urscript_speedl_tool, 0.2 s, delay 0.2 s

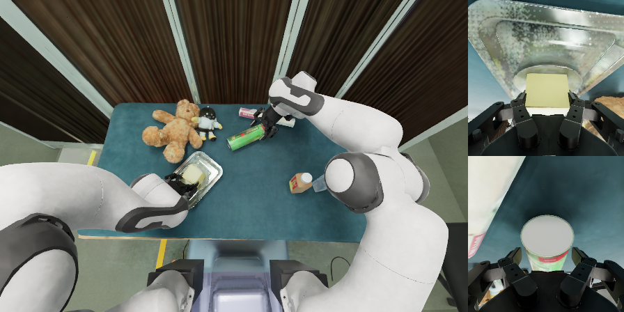R 103 816 464, -54 80 -27, 44 0 -90, 82. L -202 810 223, 39 71 59, -84 0 55, 60. Camera 858, -1 92 38, 100 1 0

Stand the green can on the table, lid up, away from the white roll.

speedl(in_tool([-0.001, 0.000, -0.004, -0.01, 0.00, 0.01]), a=5) # right
rq_move(188) # right
speedl(in_tool([0.000, 0.000, 0.002, 0.00, 0.00, 0.00]), a=5) # left
rq_move(1) # left
